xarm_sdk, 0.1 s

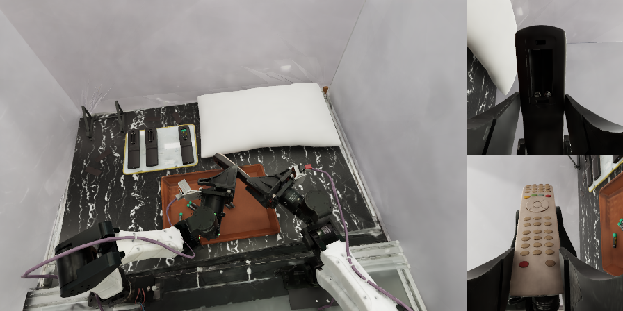R 234 -121 229, 73 68 -2, -2 -1 -100, 48. L 276 -64 229, 98 -21 5, -5 1 100, 49. Camera -83 -50 917, 52 -3 -85, -8 -100 -1
right.set_servo_cartesian([234.3, -121.5, 228.9, -91.3, 0.6, -47.2])
right.set_gripper_position(459)
left.set_servo_cartesian([276.3, -63.9, 229.2, 87.3, -0.2, 77.9])
left.set_gripper_position(466)

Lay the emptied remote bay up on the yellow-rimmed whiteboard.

right.set_servo_cartesian([234.3, -121.5, 228.9, -91.3, 0.7, -47.2])
right.set_gripper_position(57)
left.set_servo_cartesian([276.3, -63.9, 228.9, 87.3, -0.3, 77.9])
left.set_gripper_position(58)
